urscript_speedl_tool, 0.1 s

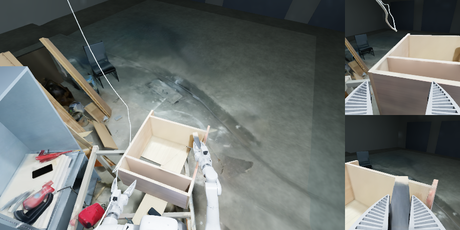R 220 1111 726, -10 33 94, 99 -3 12, 40. L -268 1147 454, 6 37 93, 100 3 -7, 119. Camera 1438, 2 74 67, 100 -3 0

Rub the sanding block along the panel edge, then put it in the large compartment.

speedl(in_tool([0.034, 0.071, 0.127, 0.00, -0.09, 0.00]), a=5) # right
rq_move(192) # right
speedl(in_tool([0.000, 0.000, 0.000, 0.00, 0.00, 0.00]), a=5) # left
rq_move(3) # left
